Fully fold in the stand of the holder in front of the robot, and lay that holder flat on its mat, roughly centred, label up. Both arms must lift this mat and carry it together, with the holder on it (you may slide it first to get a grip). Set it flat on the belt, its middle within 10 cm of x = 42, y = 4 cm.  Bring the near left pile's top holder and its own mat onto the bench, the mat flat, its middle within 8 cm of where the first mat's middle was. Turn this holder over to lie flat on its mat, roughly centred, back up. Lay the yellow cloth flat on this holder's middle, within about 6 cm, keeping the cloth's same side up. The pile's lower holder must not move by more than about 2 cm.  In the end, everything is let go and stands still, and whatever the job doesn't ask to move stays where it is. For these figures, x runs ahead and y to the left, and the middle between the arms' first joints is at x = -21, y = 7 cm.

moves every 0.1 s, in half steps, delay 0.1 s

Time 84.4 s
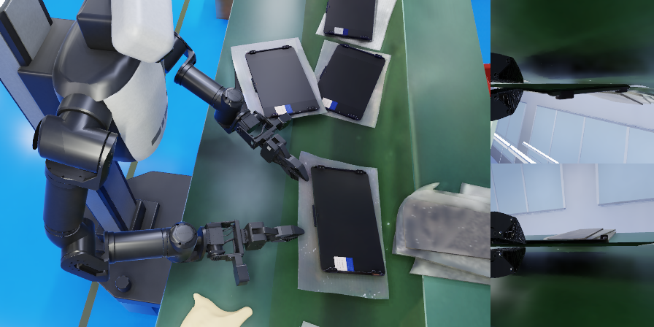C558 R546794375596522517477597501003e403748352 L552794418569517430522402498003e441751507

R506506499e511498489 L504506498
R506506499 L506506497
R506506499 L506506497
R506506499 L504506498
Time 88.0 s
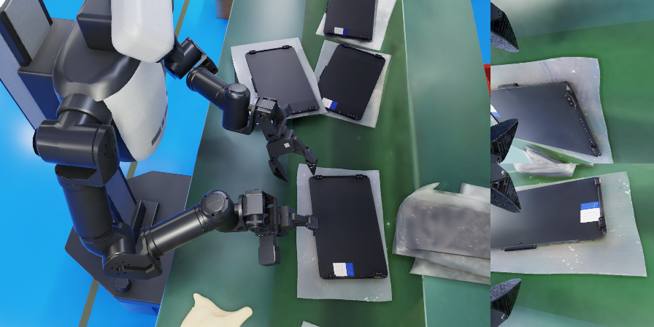C558 R545792376555583511417555507086e427748348 L548793419547577456583445493085e453750501

R472436499 L472430499
R482462500 L482458498
R492490499 L494486497
R494506499
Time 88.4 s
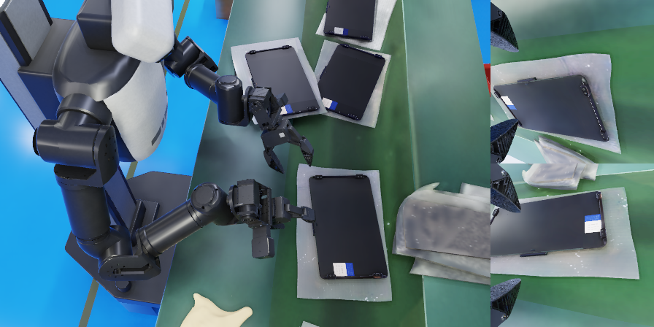C558 R542783376556582511417555507086e426748347 L544784419547576455583445493085e452750502

R494508499
R494506499
R496506498
R498504498
hold
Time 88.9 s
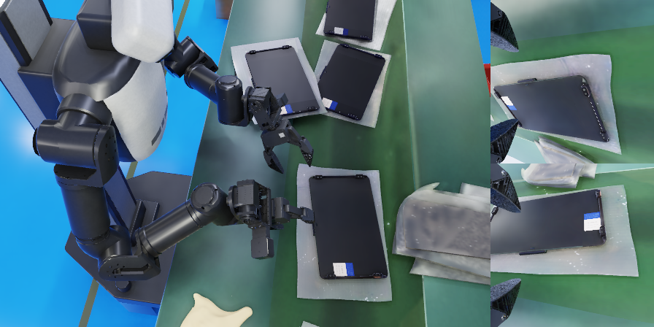C558 R541784376555583510416554507086e425748347 L543785420545578456585447493085e455749503

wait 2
L505476540505496509500
L510452579512492517500
L528426599514488512500
L524426598512488513500
L524428598512490515505
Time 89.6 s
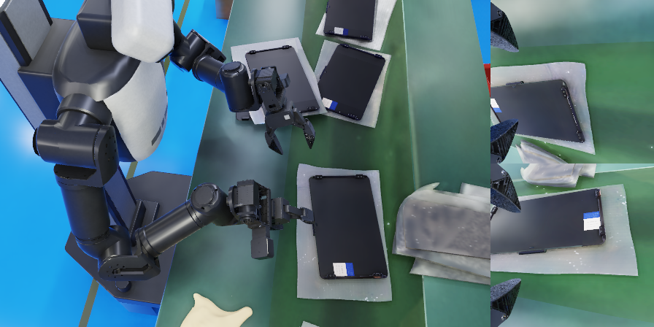C558 R541784376555583510416554507086e425748347 L545775437537586466591458494085e463743510

L524428598514490514505e614392607
L526428600516490512506e617358621
L525432608520492512500
L519454576515494508500
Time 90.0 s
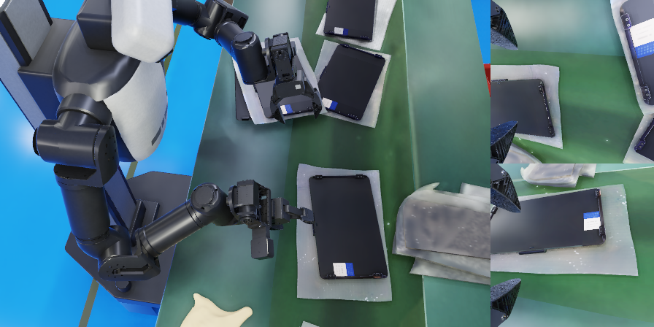C558 R541784376555583510416554507086e425748347 L547763456527593476596472497091e478726526

L516474546508496503500e522444532
L506492530505498505500
L508490531504496503500
L508492529504496503500
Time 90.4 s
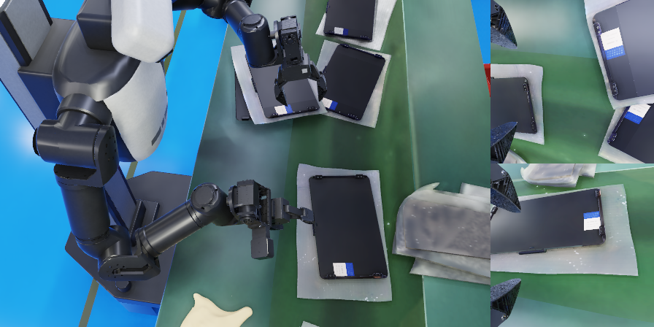C558 R541784376555583510416554507086e425748347 L549760464524595481597475499092e483715533

L506494530505498505500e508462519
L506492530505498505500e511458521
L510488529504496502500
L509498525504496503500
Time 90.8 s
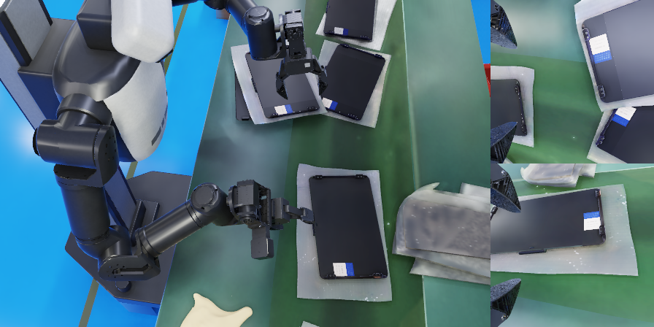C558 R541784376555583510416554507086e425748347 L550759470520597485598479500092e484709536

L507506527505498505500
L505508528505498505500e502472516
L506508530504498503500e502466518
L508504531504496503500
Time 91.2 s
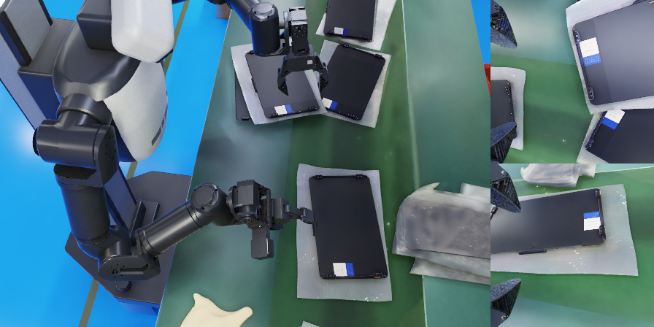C558 R541784376555583510416554507086e425748347 L550761475517598487599483501092e484706537

L508506529504496503500
L505508528504498503500
L505508526505498505500
L505508526503498506500e501480508
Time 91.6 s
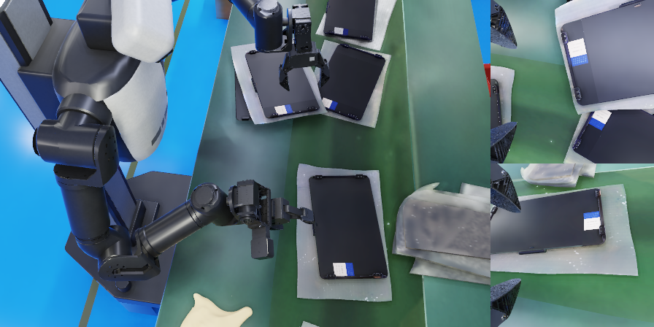C558 R541784376555583510416554507086e425748347 L551763481513599491599487503092e484703539

L505510524502498504500e501480508
L508510529504498503500
L505514526504498503500
L505514526504498503500
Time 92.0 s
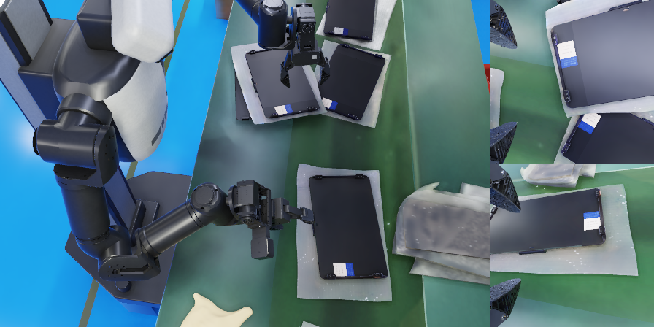C558 R541784376555583510416554507086e425748347 L552765486511599493599490504092e484701540

L505514526505498505500
L505514526503496506500
L505512522502498504500
L505512522502498504500
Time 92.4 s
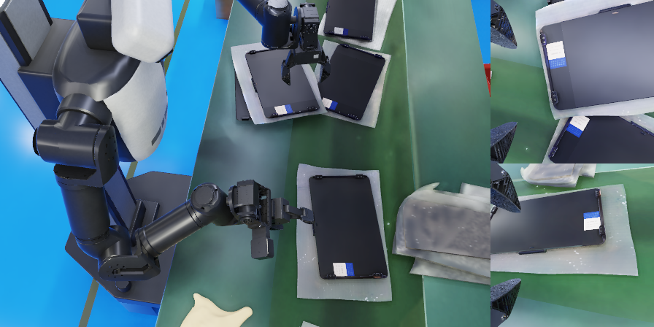C558 R541784376555583510416554507086e425748347 L552768491507600496600493506092e484701540

L503514526504498503500
L503516526505498505500
L503514526505498505500
L505514526502496504500
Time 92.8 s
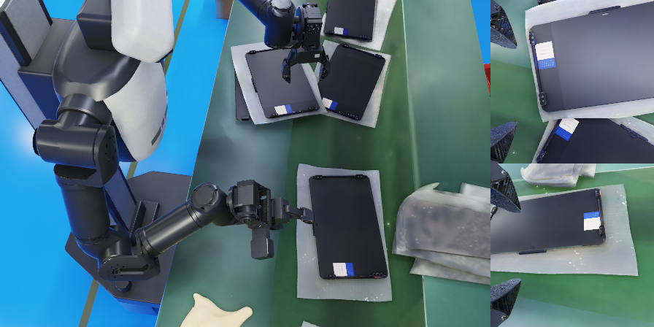C558 R541784376555583510416554507086e425748347 L553771496504600499600496507092e484701541

L505514524502498504500
L505514526503498506500
L505512524505498505500
L507512521504498503500
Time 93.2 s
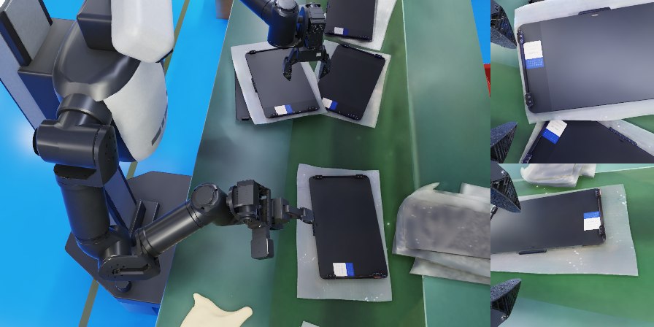C558 R541784376555583510416554507086e425748347 L553774502500600502600500509092e484701540

L504514520502498504500
L505514522502498504500
L505514522503498506500
L503516522503498506500
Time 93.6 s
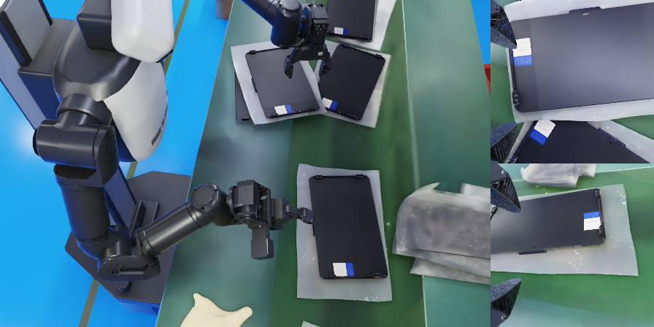C558 R541784376555583510416554507086e425748347 L554777506497600504599503511092e484701540

L505514524504498503500
L505514524504498503500e508492497
L504512520502498504500e509492495
L507510523502498504500
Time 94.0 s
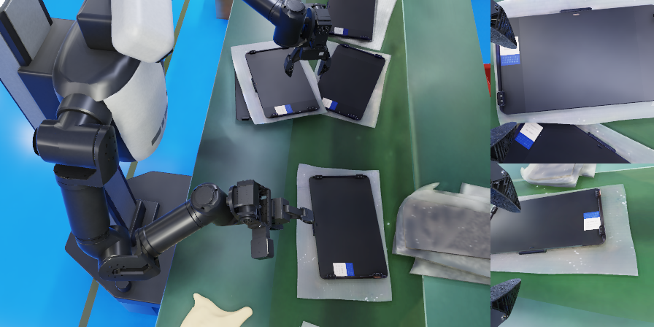C558 R541784376555583510416554507086e425748347 L554780512493600507599506513092e485701539

L507512523503498506500
L507514521505498505500
L507514521504498503500
L505514522502498504500
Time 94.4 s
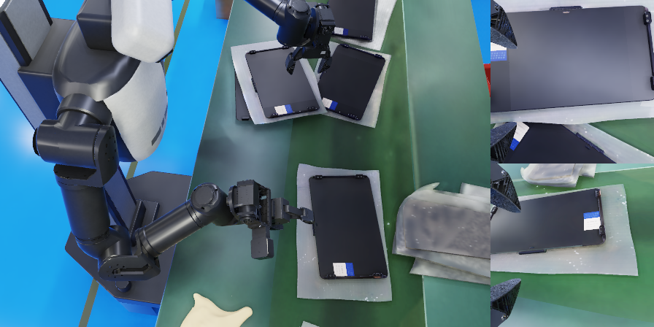C558 R541784376555583510416554507086e425748347 L555783516490599509599509515092e486701538

L505514524503498506500
L505514522503498506500
L506512519502498504500
L506512519504498503500
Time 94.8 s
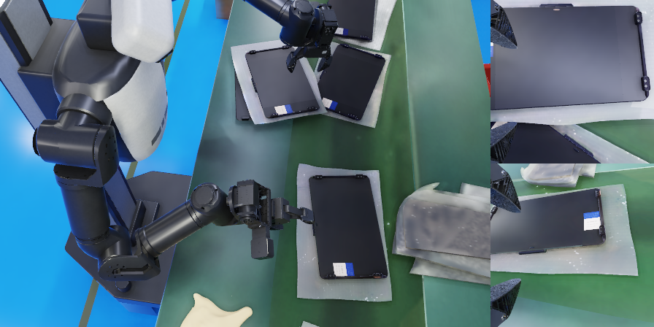C558 R541784376555583510416554507086e425748347 L556786522486598511598512517092e488702536

L505514522504498503500
L505514522502498504500
L505514524503498506500
L507514521503498506500
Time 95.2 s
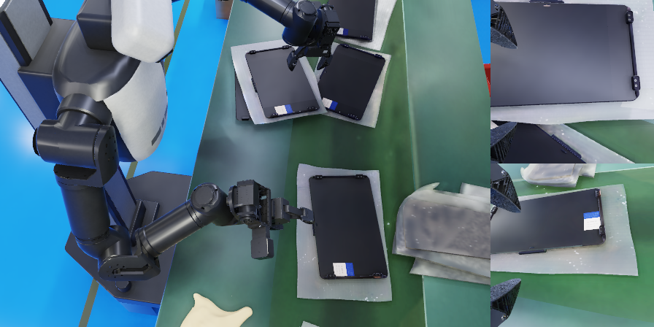C558 R541784376555583510416554507086e425748347 L556789527482597514597515519092e489703534

L507514521504498503500
L507512523504498503500
L504512520502498504500
L506510517502498504500
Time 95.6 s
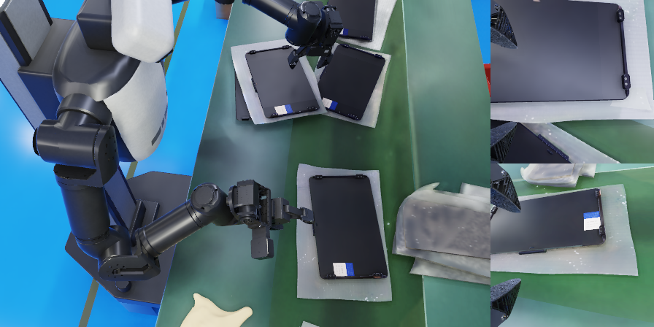C558 R541784376555583510416554507086e425748347 L557792532479596516596518521092e491704531

L506510515502498504500
L506510513
L504508514502498504500
L503508512
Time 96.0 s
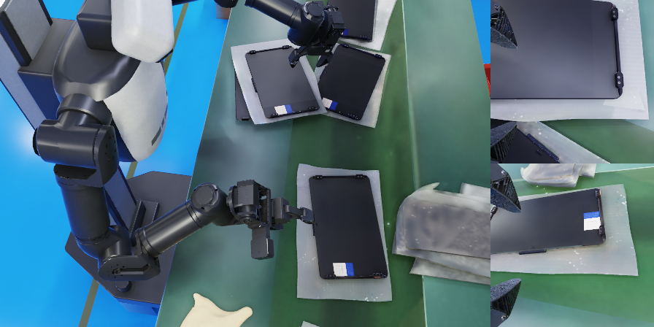C558 R541784376555583510416554507086e425748347 L557794535476596517595520523092e493704529

L505506507
L505506507500500502500
L505506507
L505504505502500502500
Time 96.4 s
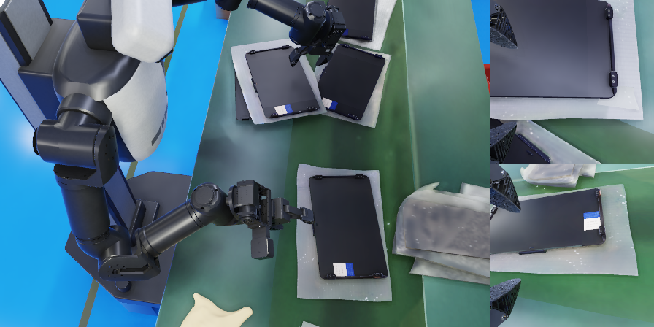C558 R541784376555583510416554507086e425748347 L557795538474595518595521523092e494705526

L505502505
L506504503
L505504505500500500500
L505504505
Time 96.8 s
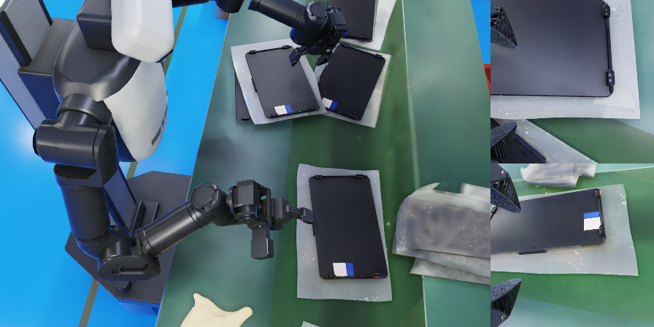C558 R541784376555583510416554507086e425748347 L557796540473594519594522524092e495706524

L506504503500500502500
L506504503
L504504503502498502500
L503504506
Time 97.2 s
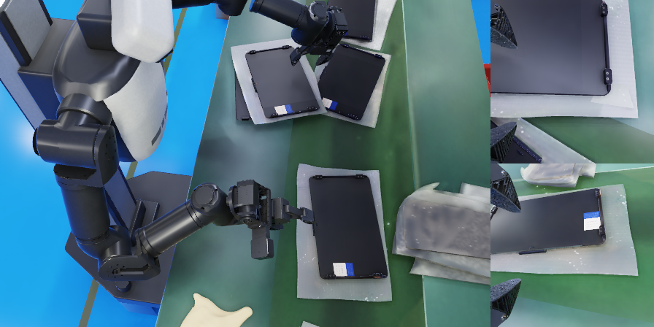C558 R541784376555583510416554507086e425748347 L557797541471594520594523525092e497706522

L504504503
L506502503
L506500499
L505498495
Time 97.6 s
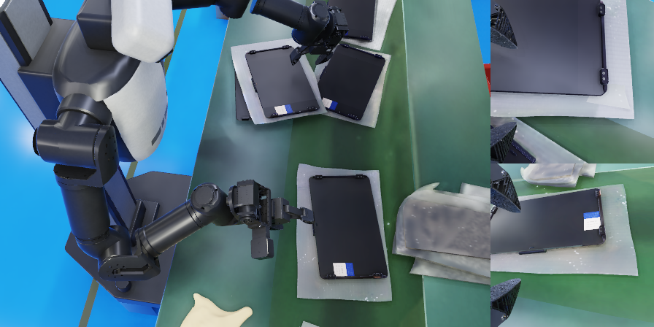C558 R541784376555583510416554507086e425748347 L558798542471594520594524526092e497706520

L503498496
L503498496
L504500498
hold
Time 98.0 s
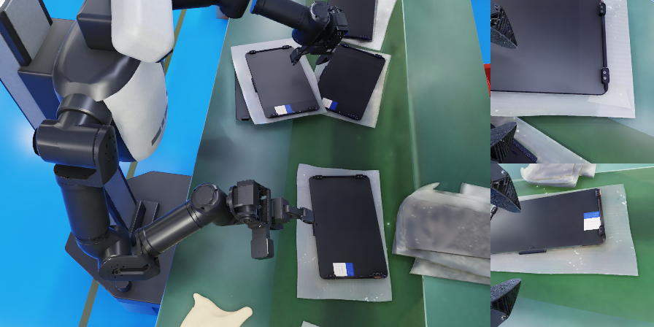C558 R541784376555583510416554507086e425748347 L558798542471594520594523526092e497706520

hold
hold
hold
L502512498498500498500
L502524498494502497500
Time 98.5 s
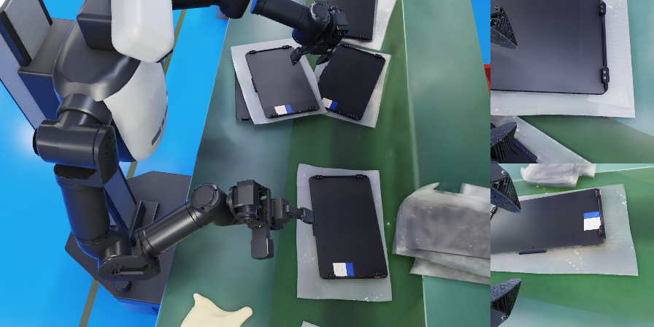C558 R541784376555583510416554507086e425748347 L559798542472594519594523525092e498707519

L498530502492500497500
L497532504492500497500
L496520502
L496520500
